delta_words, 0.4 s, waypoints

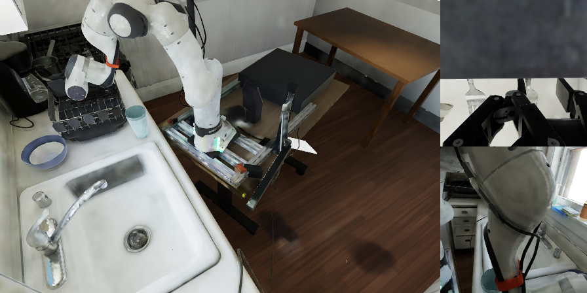R -732 692 1165, -42 20 89, -90 0 -43, 41. Camera 864, 0 74 67, 100 0 0

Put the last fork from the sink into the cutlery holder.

R right 23 up 64 near 67 tipnear 9 tipright 5 open 43
